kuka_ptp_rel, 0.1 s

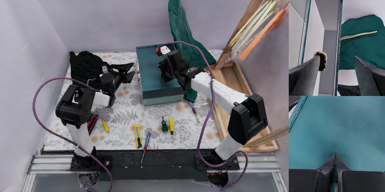R joints 32 97 79 -19 0 -1, 407 -57 183, 68 41 -61, 53 -85 3, 0. L joints -16 112 46 62 9 -94, 477 111 158, 91 -41 -4, 7 5 100, 62. Camera -129 21 853, 52 2 -85, -1 -100 -3

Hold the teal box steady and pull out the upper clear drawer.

R: PTP_REL {A1 -0.02, A2 -0.15, A3 -0.95, A4 0.91, A5 -0.04, A6 -0.11}
L: PTP_REL {A1 0.00, A2 0.12, A3 -0.04, A4 0.09, A5 0.14, A6 -0.11}
L: GRIP(62.5)
